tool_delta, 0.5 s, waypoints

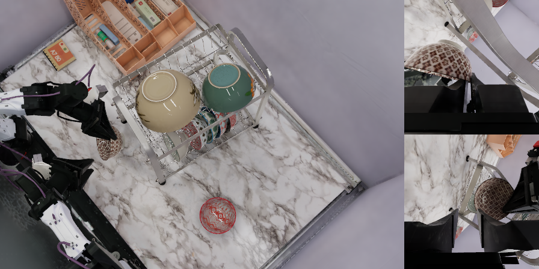R -364 1422 264, 31 60 74, 17 -80 57, 38. L -277 1360 349, 76 60 -25, 65 -69 32, 8. Camera 1592, 0 97 25, 100 0 0

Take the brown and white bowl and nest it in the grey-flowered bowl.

R500500500500500500501 L500490510506497497492
